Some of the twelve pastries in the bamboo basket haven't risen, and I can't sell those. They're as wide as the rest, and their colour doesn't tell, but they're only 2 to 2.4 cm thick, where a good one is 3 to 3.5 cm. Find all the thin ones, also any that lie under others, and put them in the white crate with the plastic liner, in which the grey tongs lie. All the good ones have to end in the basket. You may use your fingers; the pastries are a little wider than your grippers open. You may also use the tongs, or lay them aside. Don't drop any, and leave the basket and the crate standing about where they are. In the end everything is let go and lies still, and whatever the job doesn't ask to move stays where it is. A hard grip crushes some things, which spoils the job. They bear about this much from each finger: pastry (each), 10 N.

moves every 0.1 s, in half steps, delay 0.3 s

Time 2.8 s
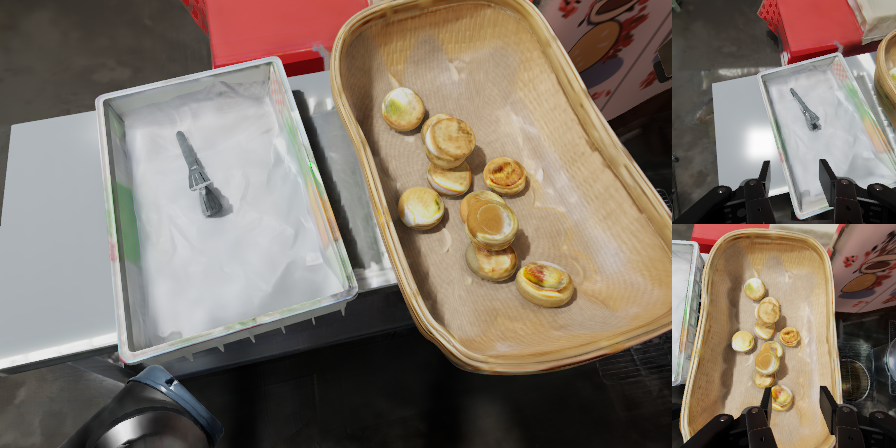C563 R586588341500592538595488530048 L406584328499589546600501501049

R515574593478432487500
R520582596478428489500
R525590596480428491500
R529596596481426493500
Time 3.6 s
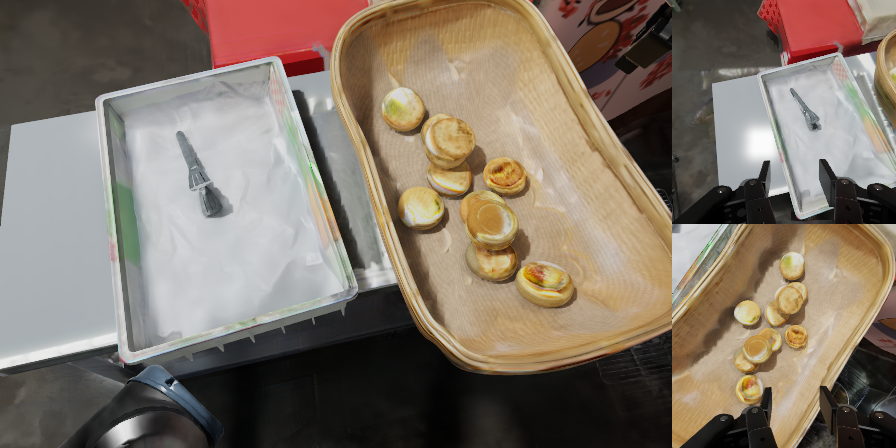C563 R589605362495598520562488577048 L406584328499589546600501501049

R547620577487430506500
R548622572489432507500
R549620566491436511500
R549618559493440512500
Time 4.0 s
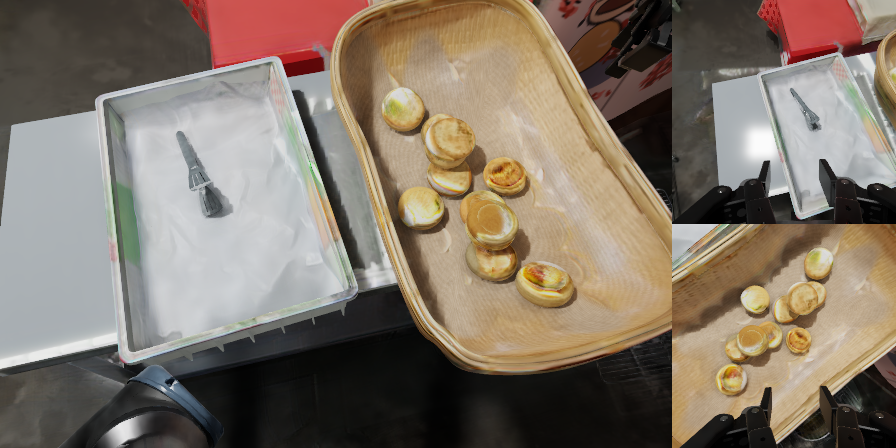C563 R594619372491599510536494593048 L406584328499589546600501501049

R548614552495444513500
R547610546495448513500
R544602540497452512500
R540594535498458511500
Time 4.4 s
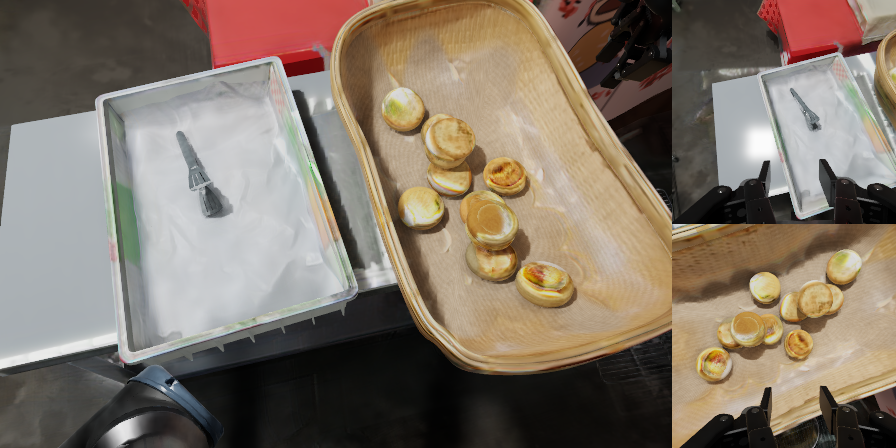C563 R600633380485599502509499600048 L406584328499589546600501501049

R537582529498464511500
R531570523499470509500
R525556517500476507500
R518540513501482505500
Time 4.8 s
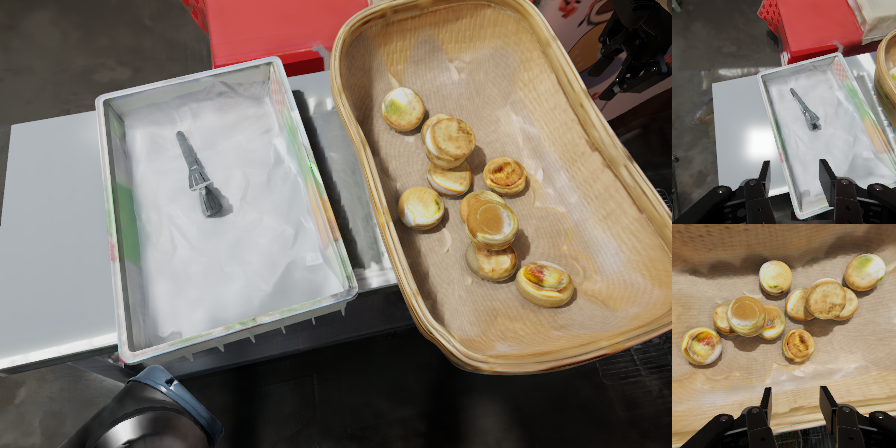C563 R604644385480598498491501600048 L406584328499589546600501501049

R511526509500488504500
R508516507501494503500
R505508503
R503504502
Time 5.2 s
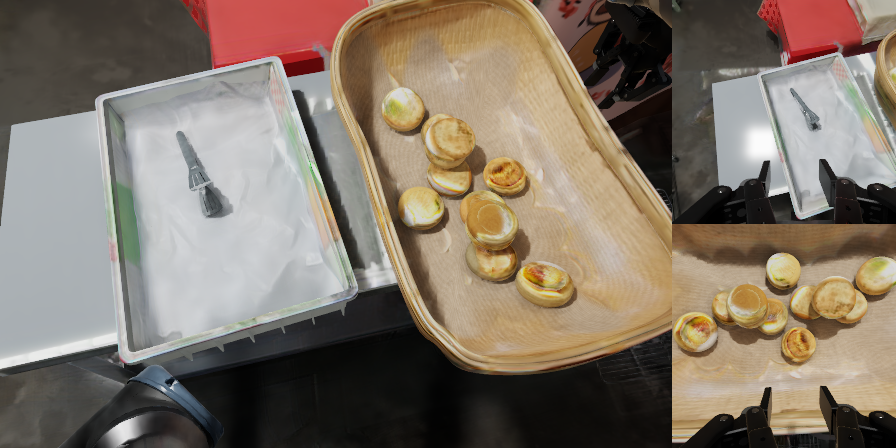C563 R608652387477597495479500598048 L406584328499589546600501501049

hold
hold
hold
L502500504499498497500
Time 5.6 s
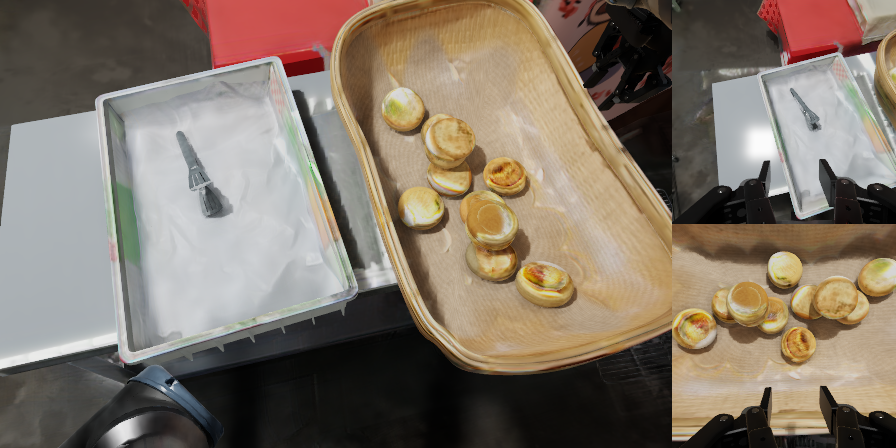C563 R609654388476597494476500597048 L406584328499589546600500501049

L504498509499496497500
L505496515500494493500
L507494523498490492500
L510492529497488489500
L514492539496484486500
L519492546496482484500
L524492554495480481500
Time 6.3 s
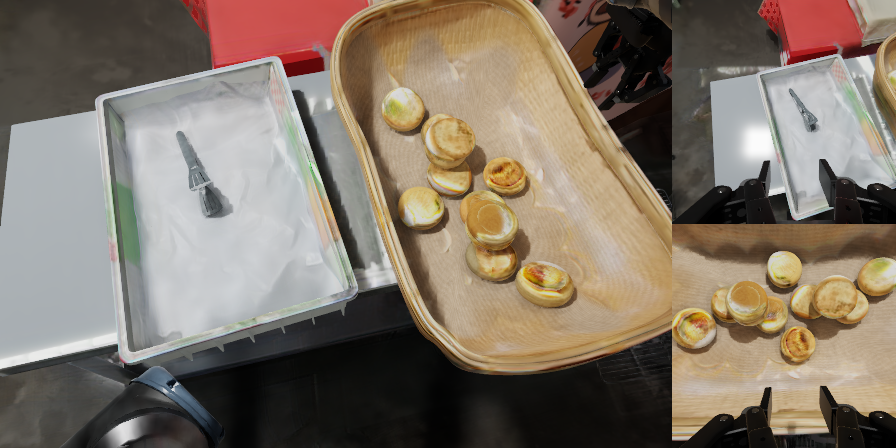C563 R609654388476597494476500597048 L406584329500589545600498504049

L529492561494476478500
L534492569494474475500
L540494575492472474500
L545496580492468474500
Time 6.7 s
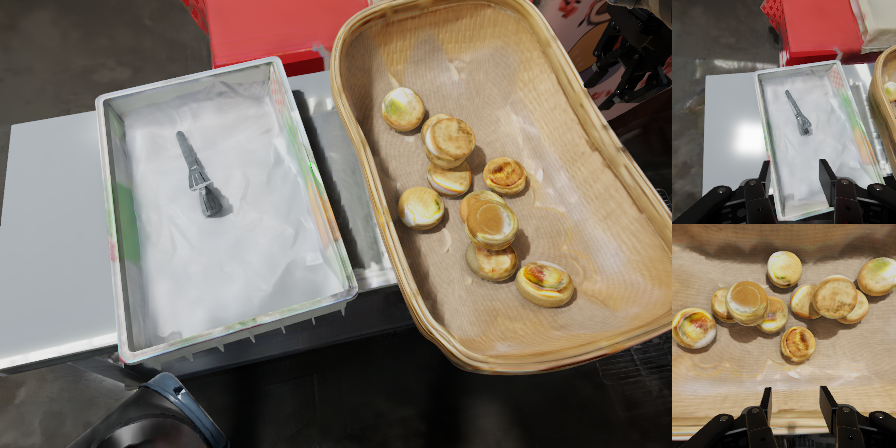C563 R609654388476597494476500597048 L408583334503590544599491511049

L553500587490466473500
L562504592489464472500
L570508597486464473500
L580512603484462472500
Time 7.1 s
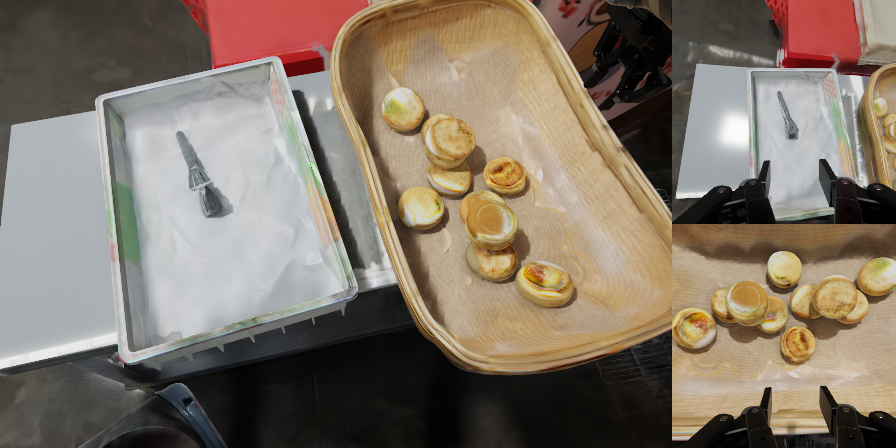C563 R609654388476597494476500597048 L413582343508591542596482523049

L590518607484460472500
L602522610481458473500
L614528609481456473500
L626534609479456473500
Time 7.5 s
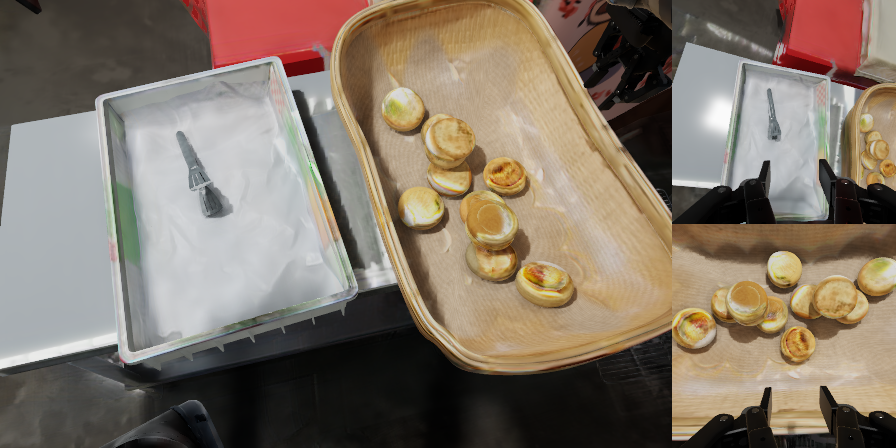C563 R609654388476597494476500597048 L421583354512592538588472538049

L636542608479454473500
L648548607478454475500
L660554602477454477500
L671560596476452479500
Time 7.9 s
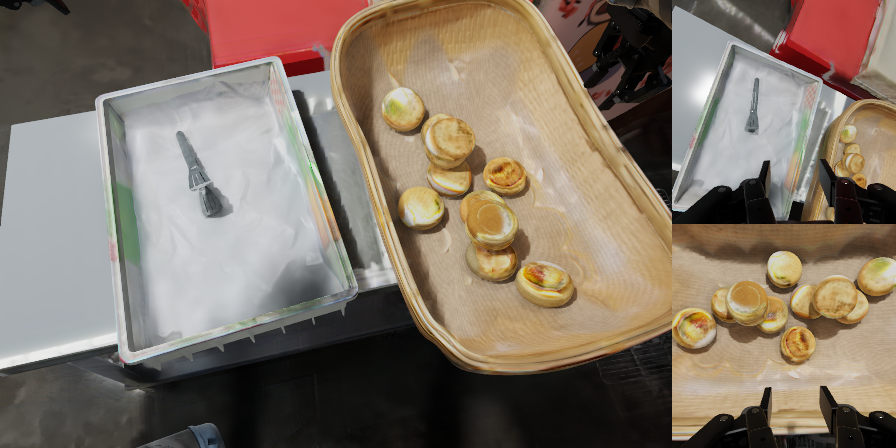C563 R609654388476597494476500597048 L434586367517593533576466556049

L682566589475452480500
L692574581473452482500
L699580572475452483500
L705584561474452485500
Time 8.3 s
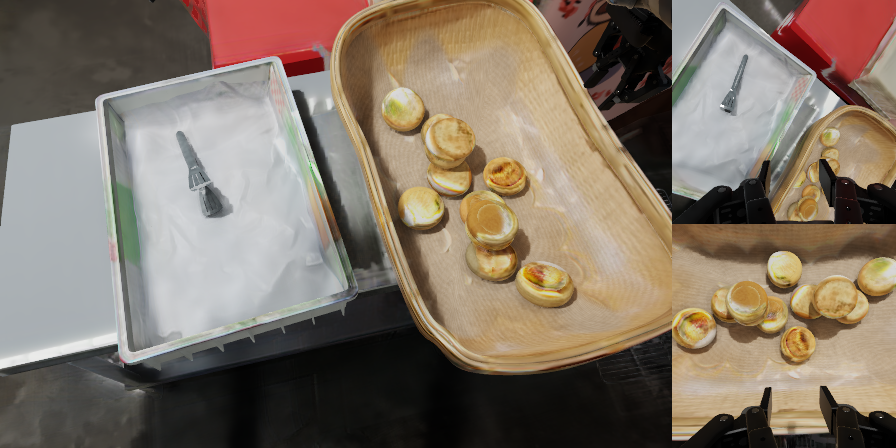C563 R609654388476597494476500597048 L452592380520594528560466572049

L712588551475452487500
L716592540475454487500
L718596529476454490500
L718600517477454491500
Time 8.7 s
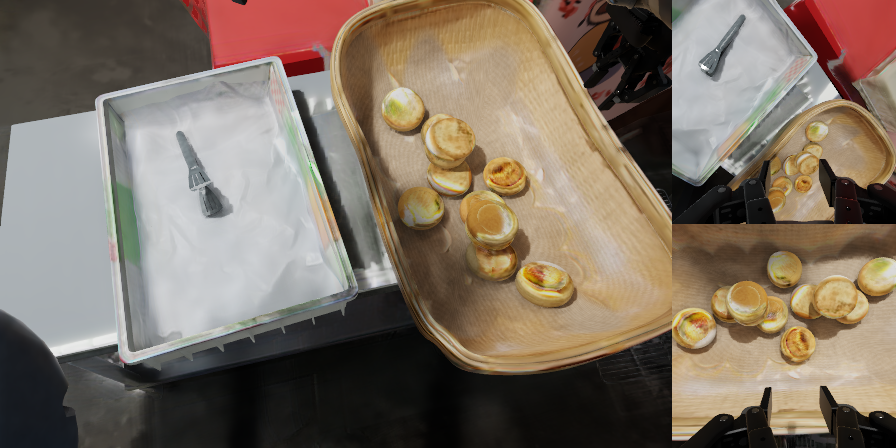C563 R609654388476597494476500597048 L476602389522595522542471586049

L716602505478456494500
L712602495478456494500
L706602485480458495500
L700602477481460496500
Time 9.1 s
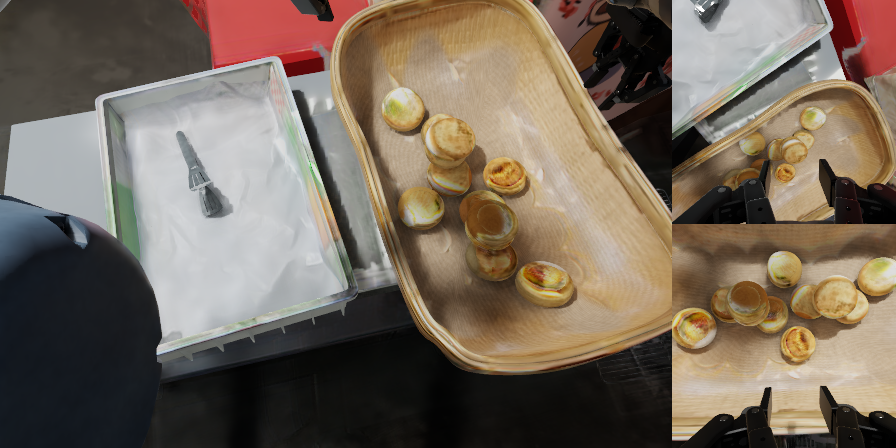C563 R609654388476597494476500597048 L498611393523596517525478594049

L692600467480462498500
L681596461482464499500
L670592457484466500500
L658588454486470501500
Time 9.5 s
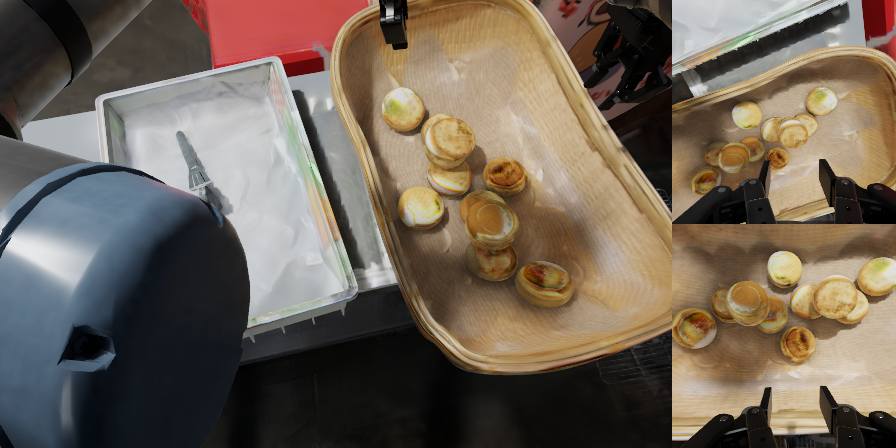C563 R609654388476597494476500597048 L526625392523597512505487599049

L644582453488472500500
L631576452488474500500
L615568454490478501500
L599560459493480500500
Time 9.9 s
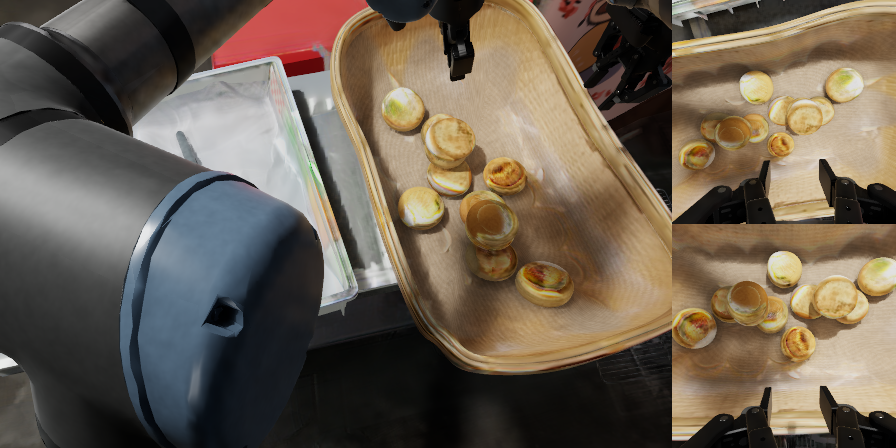C563 R609654388476597494476500597048 L547636387521597508491494599049

L581550465493484500500
L564540470495486501500
L545528478497490501500
L529518487497494501500
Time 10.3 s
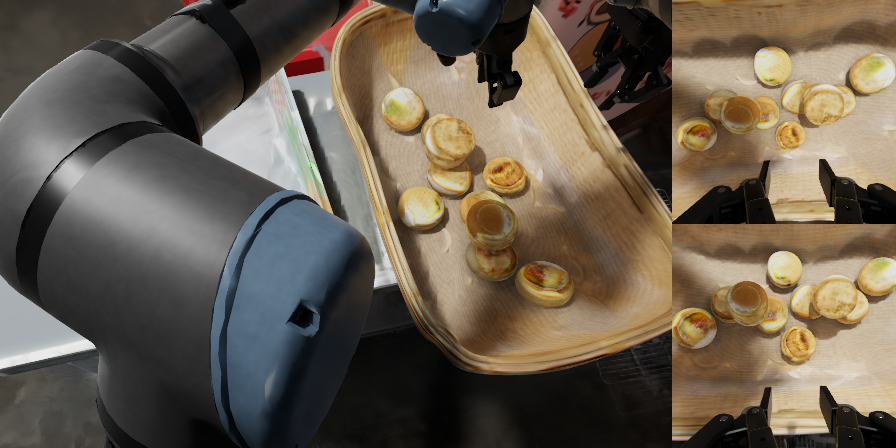C563 R609654388476597494476500597048 L560644382521598506482498598049

L516512493
L509506496
L505504499
L503502499
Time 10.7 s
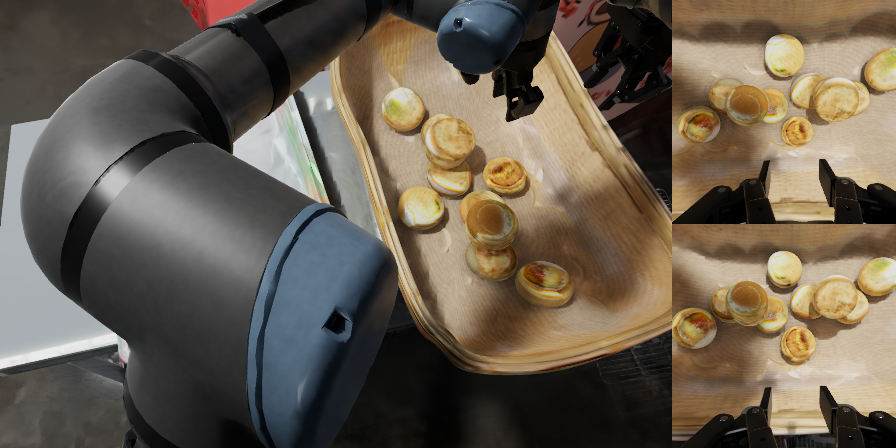C563 R609654388476597494476500597048 L568648378520598505476500597049

hold
hold
hold
hold
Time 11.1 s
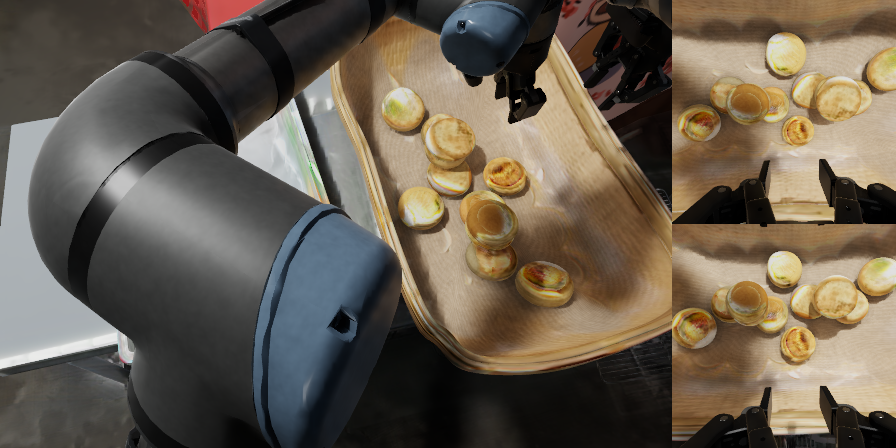C563 R609654388476597494476500597048 L568649378520598505476500597049

R491508504 L492508505
R483514509 L486514512502502501500
R476522514500502500500 L478522517
R471528518 L472528523502504501500
R475524515 L474526520
R476528514502504501500 L476528521503504502500
R474530512503506499500 L478532522503506502500
R474534512504508500500 L478536522502506504500
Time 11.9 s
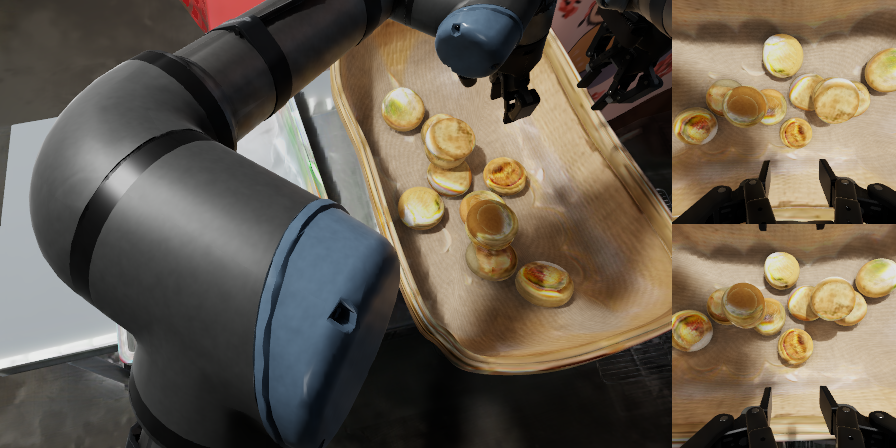C563 R607655389476597495476500597048 L567651379520598505477500597049

R472536511504508500500 L477538523504508505500
R472536511504508500500 L477540523504508505500
R472538511504508500500 L477542523504508505500
R472538511503508499500 L476542525504508505500
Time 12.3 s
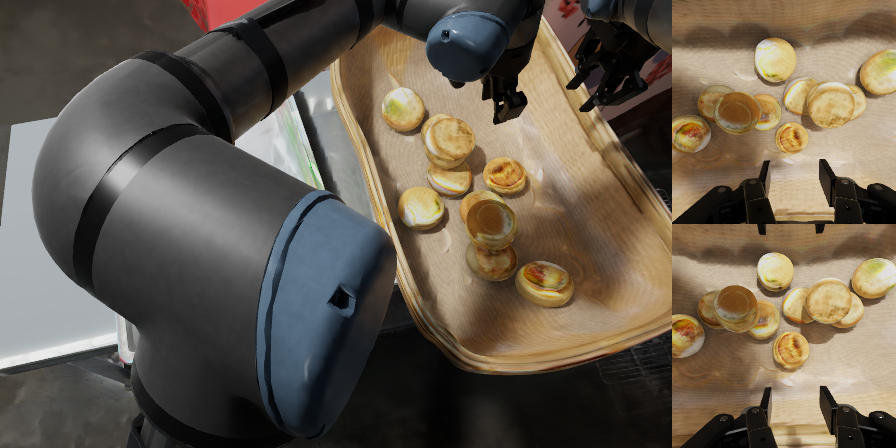C563 R603659391476597496479498598048 L564654382519598506479499598049

R476532509502508501500 L481536521502506504500
R476532509502508501500 L481536521502508504500
R474532508503510502500 L481536521504508505500
R473534510504510500500 L480538523504510505500
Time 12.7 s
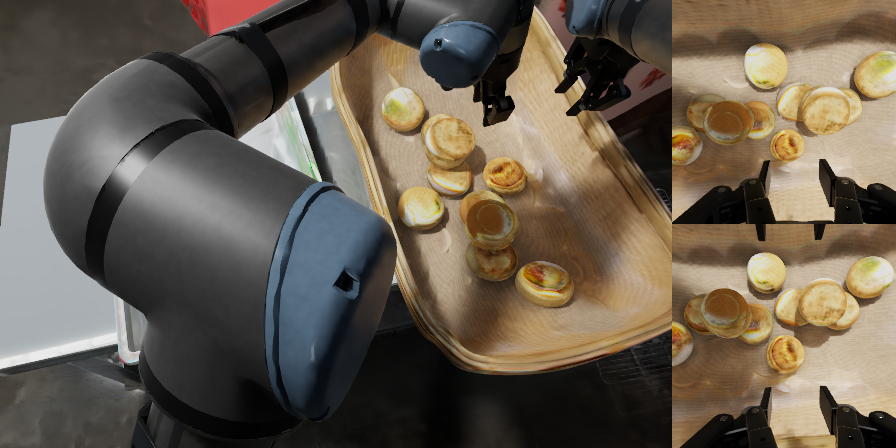C563 R600662392476597499482497598048 L562658384518598507482497598049

R472536509504510500500 L479540524504510505500
R472536509504512500500 L479540524504510505500
R472536509504512500500 L478540526504510505500
R471536510504512500500 L478542526506510506500
